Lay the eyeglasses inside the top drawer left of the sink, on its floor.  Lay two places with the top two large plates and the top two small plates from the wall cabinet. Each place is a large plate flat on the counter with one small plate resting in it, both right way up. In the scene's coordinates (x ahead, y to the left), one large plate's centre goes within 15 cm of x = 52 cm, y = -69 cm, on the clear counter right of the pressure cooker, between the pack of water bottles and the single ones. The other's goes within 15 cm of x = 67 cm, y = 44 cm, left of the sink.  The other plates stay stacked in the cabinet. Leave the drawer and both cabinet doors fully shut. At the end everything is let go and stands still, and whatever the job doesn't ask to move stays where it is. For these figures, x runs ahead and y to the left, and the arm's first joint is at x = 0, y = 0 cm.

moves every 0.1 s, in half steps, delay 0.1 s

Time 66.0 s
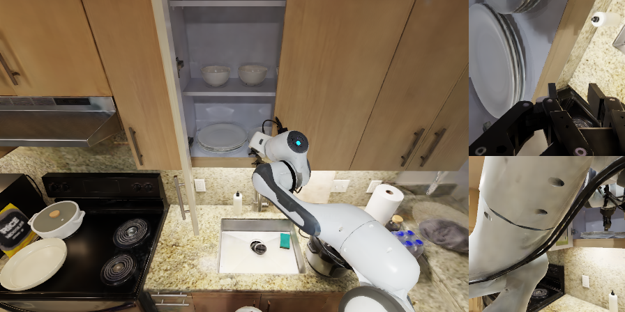C535 R518637446470566569527575440037e566617289

R483520506493496499500
R483516506494496500500
R490510505
R497504503
hold
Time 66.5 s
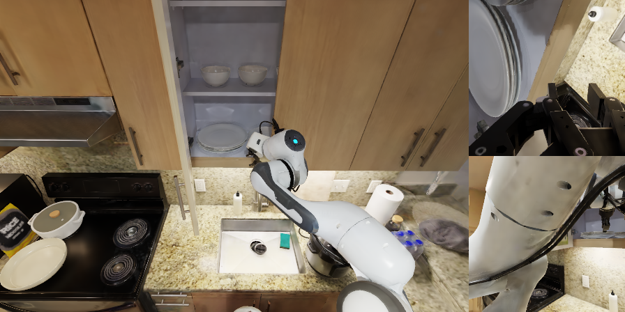C535 R516640447468568566529573438037e566618291

R504498498
hold
hold
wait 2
R484494523497500497500
R470490548496498496500
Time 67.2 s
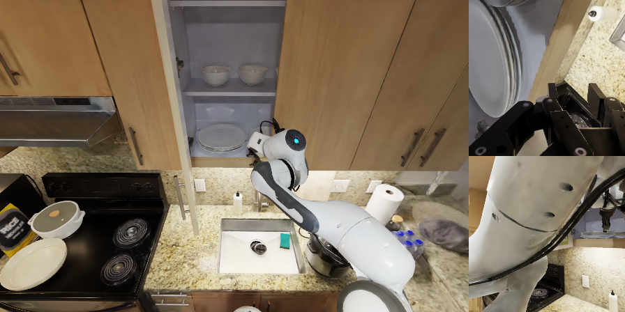C535 R516640447468568566529573438037e566618293

R472490548496498496500
R467486565494498495500
R466482575494500492500
R477484563495502493500
R473480571495502490500
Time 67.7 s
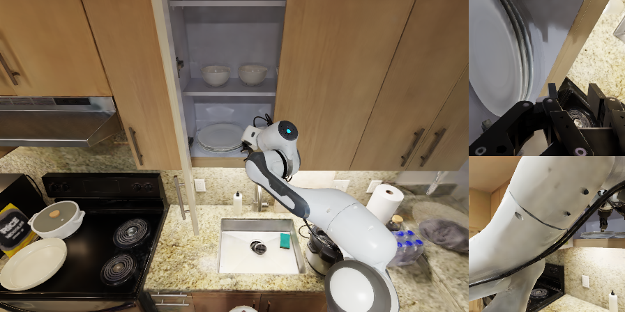C535 R509639455465570562531571437037e563617302

R472478575495502490500
R483480560497502492500
R483482560498504493500
R487486559498504493500
R488492557500504494500
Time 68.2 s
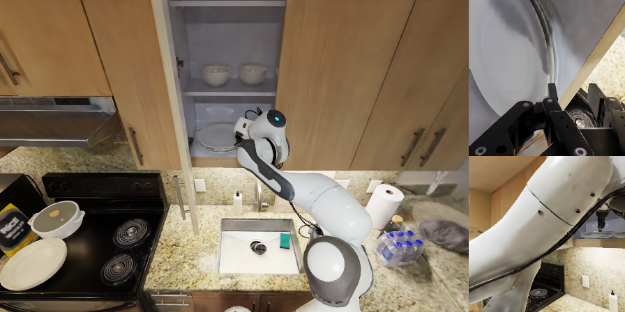C535 R503637466466572560533569435037e557617315

R487496556500504494500
R489500547500504494500
R495502538501504493500
R500504530503506494500
R507506522503506494500
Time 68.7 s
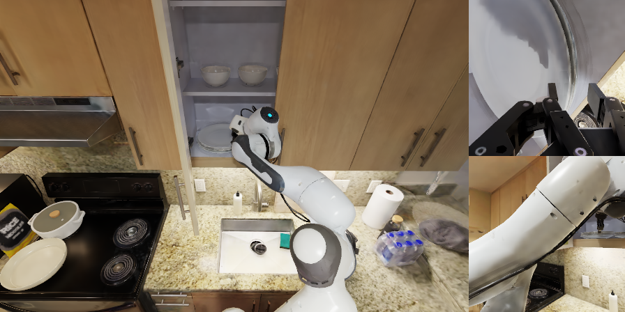C535 R499639474466573559533568435037e552618323

R509508517503506494500
R511510515504506496500
R509510514504506496500
R508510512507504495500
R503512511507504495500
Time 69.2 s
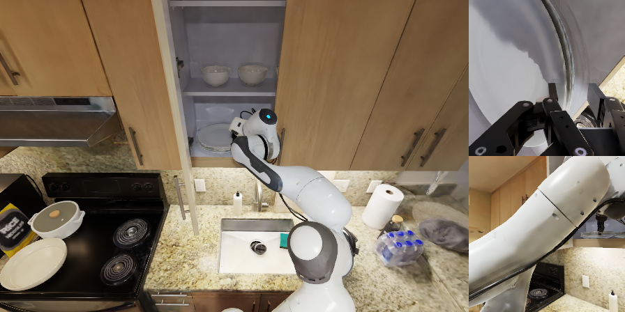C535 R499643475466574558533567433037e552619325

R502514510507504495500
R503518508507504495500
R504522504505504494500
R508520497504504496500
R511518491504504496500
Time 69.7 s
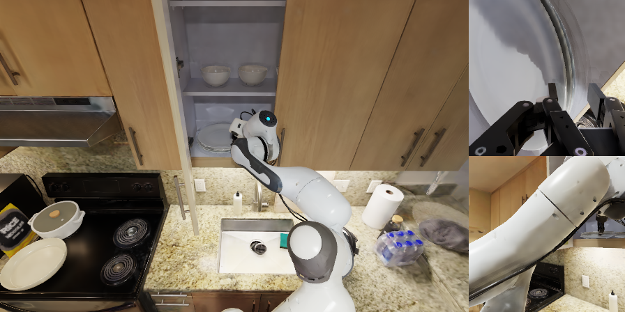C535 R499644476466573559533568434037e552619325

R514518488503504494500
R516518482503504494500
R519518477501504496500
R521518471500504494500
R519518474500504494500
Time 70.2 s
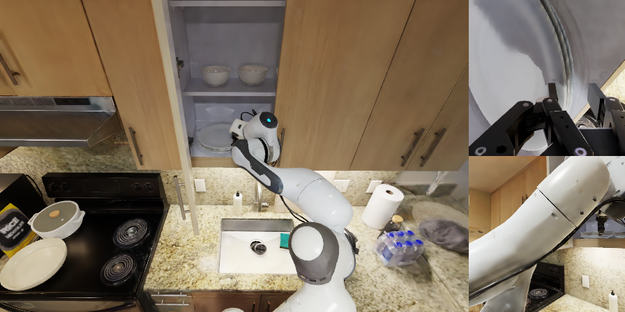C535 R500644475466573560533569435037e553619324

R515518478500504494500
R511518483500504494500
R511518485500504494500
R511518485500504494500
R511518485500504494500
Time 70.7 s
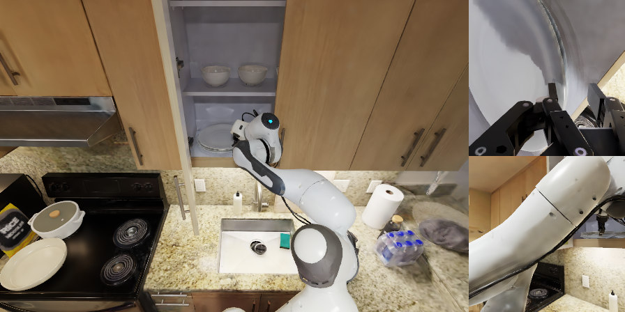C535 R500644474466572560533569435037e554618322

R509516487500504494500
R508516488498504496500
R508516491496504496500
R508516491496504496500
R507516493496504496500
